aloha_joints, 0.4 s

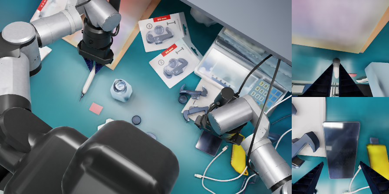R joints -62 -47 70 -93 -68 76 -36, 339 -166 24, 0 0 -100, 11 -99 0, 91. L joints -51 51 -53 -64 82 91 60, 303 297 22, -37 -6 -93, 18 -98 0, 16. Camera 87 -59 1286, 18 12 -98, 55 -84 0
[-0.888, 0.890, -0.932, -1.118, 1.432, 1.594, 1.041, 0.16, -1.076, -0.822, 1.223, -1.617, -1.194, 1.328, -0.631, 0.88]

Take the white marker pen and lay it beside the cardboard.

[-0.916, 0.898, -1.004, -1.103, 1.479, 1.554, 1.043, 0.00, -1.067, -0.808, 1.231, -1.593, -1.184, 1.313, -0.640, 0.89]
